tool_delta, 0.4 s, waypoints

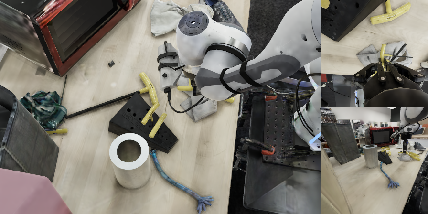R 106 970 644, 9 99 14, -7 -14 99, 13. Camera 1026, 0 86 51, 100 1 0

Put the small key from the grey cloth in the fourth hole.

R535457383551504494487
